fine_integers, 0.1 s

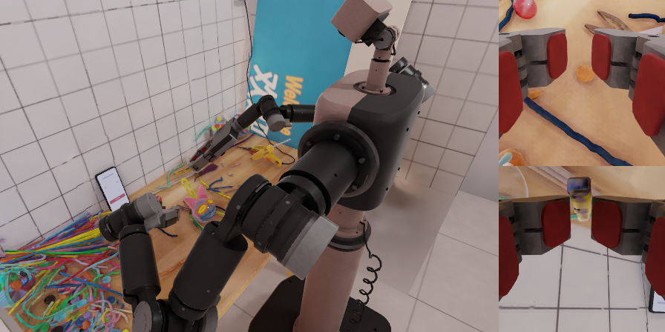R 644 -9 69, 62 37 -70, -51 86 0, 13. L 536 211 41, 43 -67 -61, -85 -53 -1, 26. Camera -169 702 788, 49 -67 -56, -81 -59 0
64388,-945,6862,-6182,22728,2684,1314,53567,21109,4103,21776,-12099,10866,2572

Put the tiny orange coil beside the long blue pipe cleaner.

64381,-561,7145,-6188,22691,2721,1226,53556,22129,5588,21839,-12024,10913,6621
